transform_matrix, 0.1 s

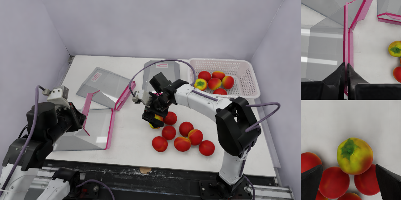R 294 -31 91, 7 47 -88, 98 -18 -2, 87. L 221 251 233, 85 -14 -50, -1 -97 26, 3. Camera -129 -27 838, 57 3 -82, 1 -100 -3
right matrix: 0.166 0.984 0.070 0.294 0.865 -0.179 0.468 -0.031 0.473 -0.017 -0.881 0.091; gripper: 0.087
left matrix: 0.518 -0.012 0.855 0.221 0.215 -0.966 -0.145 0.251 0.827 0.259 -0.498 0.233; gripper: 0.003

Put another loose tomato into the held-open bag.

right matrix: 0.167 0.984 0.066 0.295 0.886 -0.179 0.427 -0.048 0.432 -0.013 -0.902 0.102
left gripper: 0.000
